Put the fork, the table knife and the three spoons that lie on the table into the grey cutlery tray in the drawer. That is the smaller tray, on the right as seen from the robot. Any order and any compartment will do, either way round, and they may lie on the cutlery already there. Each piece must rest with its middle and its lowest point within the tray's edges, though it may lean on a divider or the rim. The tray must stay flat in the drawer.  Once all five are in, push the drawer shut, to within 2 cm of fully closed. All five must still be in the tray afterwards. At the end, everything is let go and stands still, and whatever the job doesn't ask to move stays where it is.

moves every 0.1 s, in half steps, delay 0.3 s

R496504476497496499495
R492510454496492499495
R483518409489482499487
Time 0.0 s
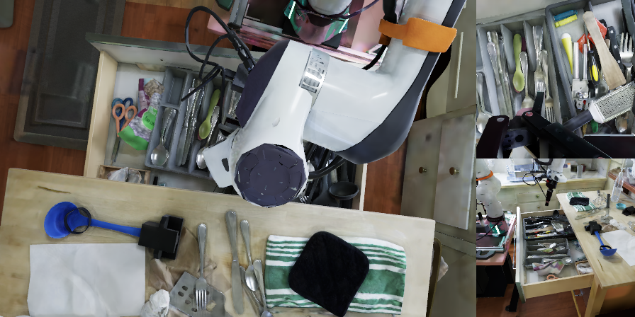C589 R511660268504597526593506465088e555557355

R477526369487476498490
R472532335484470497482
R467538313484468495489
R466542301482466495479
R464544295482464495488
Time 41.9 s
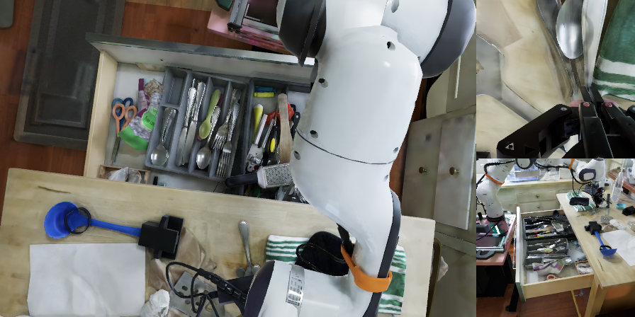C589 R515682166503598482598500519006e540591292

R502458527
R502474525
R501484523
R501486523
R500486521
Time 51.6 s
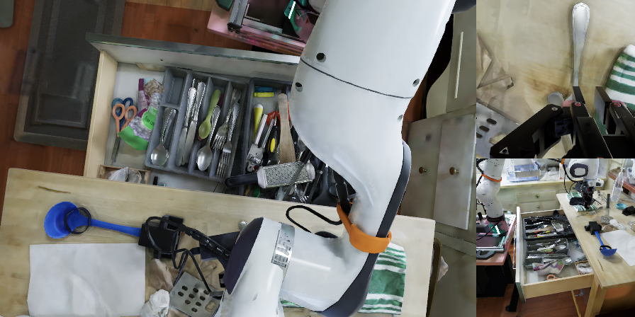C589 R507677193503600496598498517019e540576306

R493496511508504506500
R496498508506502504500
R497500503
hold
hold
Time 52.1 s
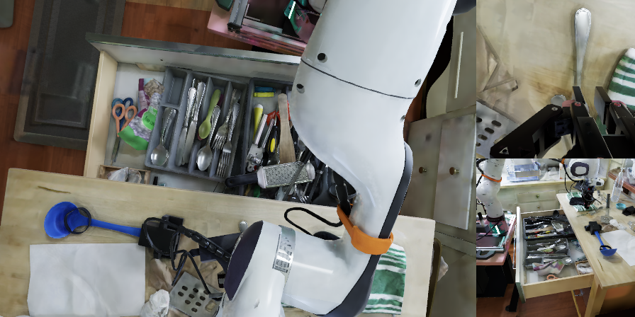C589 R506676195501600500599499516019e540577305

hold
hold
hold
hold
hold
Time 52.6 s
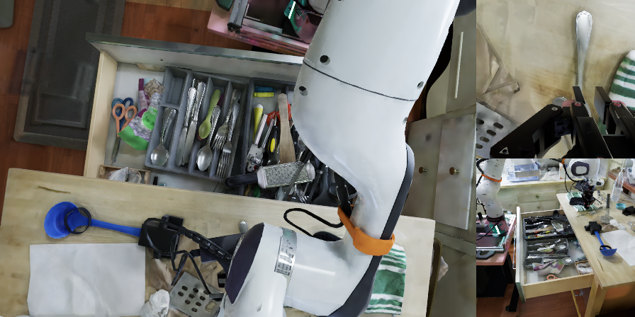C589 R506676195500600501599500516019e541577305

R500514500499502498500
R500530500
R500546500
R500558500
R499556496
R499552496
R499538498494504500500
R500528500494504500500
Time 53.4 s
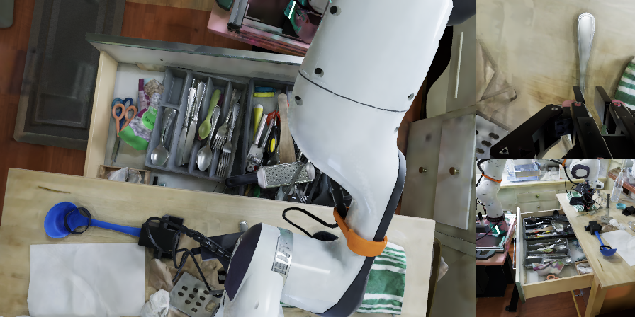C589 R506682195500600502599499516019e540579303

R501518502494502500500
R503512501
R503506501
R503506501
R503504501
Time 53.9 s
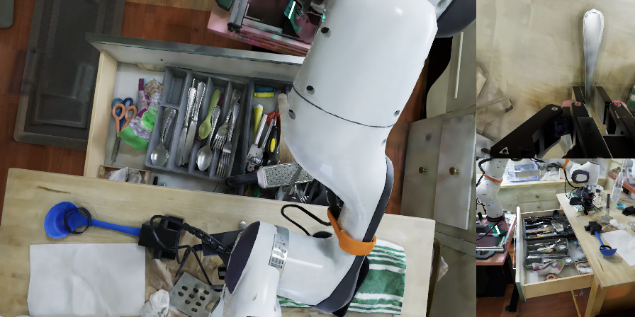C589 R505688195500600502599500515019e540581301

R503504501
R503504503496502499481
R504500505497502499481
R504500507499502498485
R505500509501502497494
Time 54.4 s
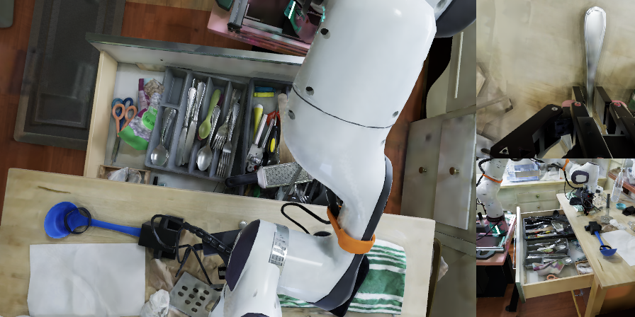C589 R505689194499600500599500515015e540580301

R504500507501502497495
R504500507501500497495
R504500505
R504500505
R503500503
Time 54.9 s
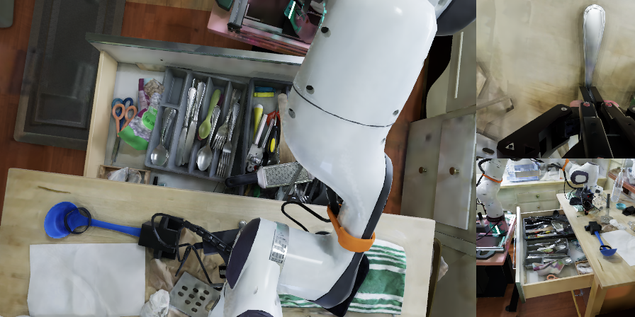C589 R505689194499600500599501514006e540580301

hold
R503488501
R503478501
R501456504
R502434506
R502420508
R501412508
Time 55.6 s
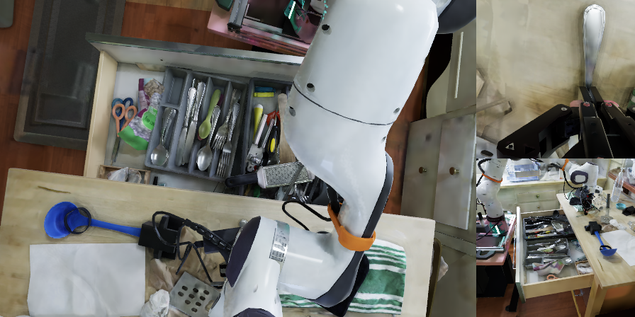C589 R506688195500600500599500514006e540579303

R500426506
R500440506
R499462503
R497478499
R497488497
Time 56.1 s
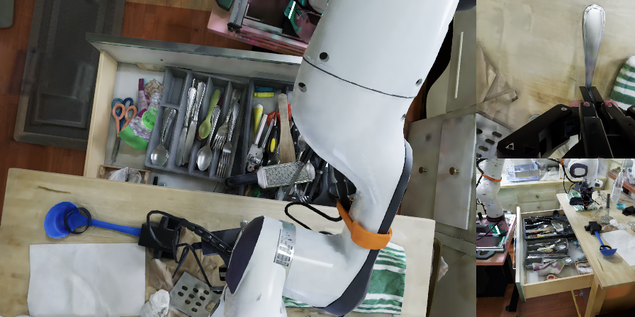C589 R506677197500600500599500514006e541576306

R497490497
R497490497
R499490496
R498490494
R498490494
R498492494
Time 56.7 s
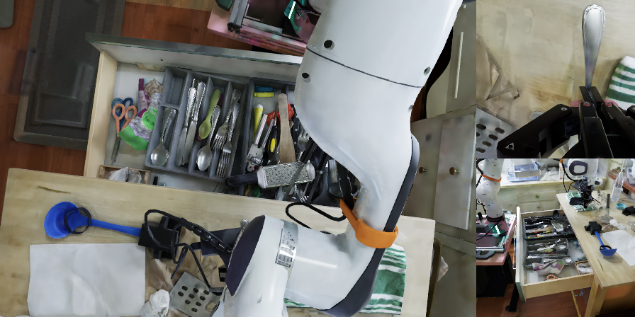C589 R506675198500600500599500514006e541575307

R498496494
R499500496
R499502496
R499504498
R499504498
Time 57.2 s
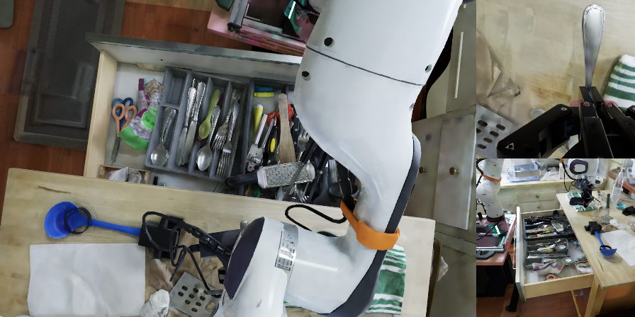C589 R506673197500600500599500514006e541575307

R499504498
R499504498
R497504499
R497504499
R497504499
R499502496
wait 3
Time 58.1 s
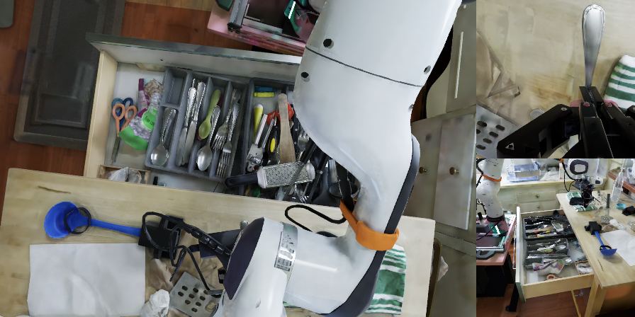C589 R506674197501600501599499514006e541575307

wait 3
R492500521500504500495
R482498543500506500495
R466498584500512500495
R457494623498516501495
R448488658496522501495
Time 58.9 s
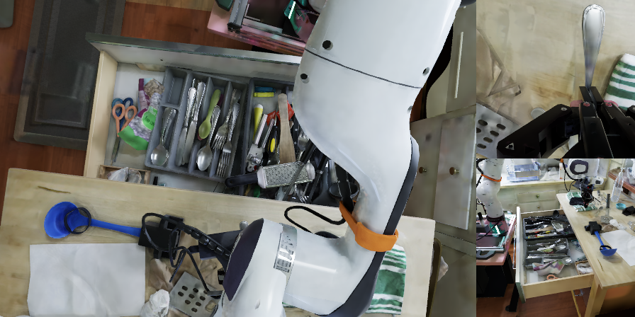C589 R505674197501600501599499514006e541574309

R447482681496524501495
R449482695494524502495
R453482700494524502495
R457490701494524502495
R458496698494524502495
